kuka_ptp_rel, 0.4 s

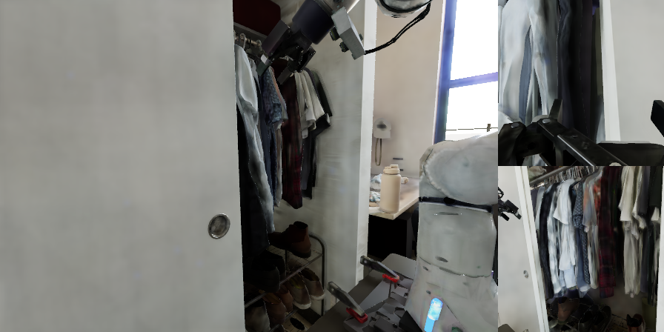R joints 19 -68 18 -149 2 132 17, 308 221 550, 75 19 -64, -25 97 0, 88. Camera -63 568 400, 79 -60 -12, -60 -80 -3

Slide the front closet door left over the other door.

PTP_REL {A1 0.26, A2 -0.11, A3 -0.11, A4 -0.10, A5 -0.37, A6 0.14, A7 0.04}
